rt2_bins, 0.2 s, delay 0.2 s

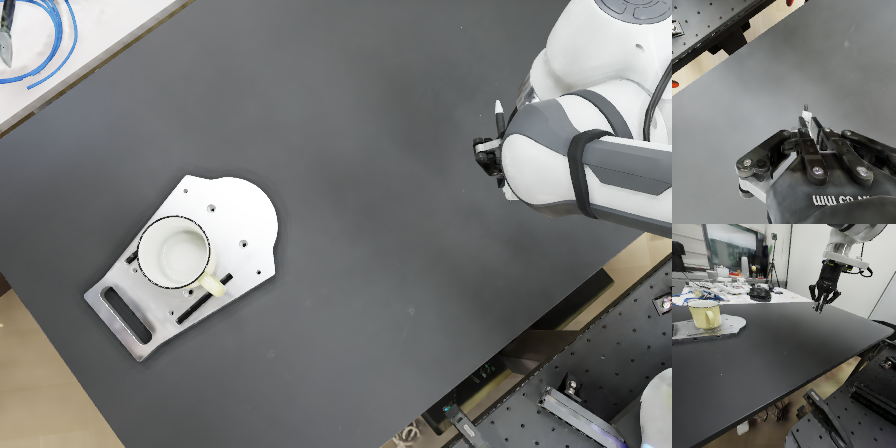R 402 -4 126, -15 20 -97, 59 81 8, 13. Camera 397 291 989, 11 -10 -99, -63 -78 0

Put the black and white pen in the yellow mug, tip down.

0 167 194 140 157 148 98 255
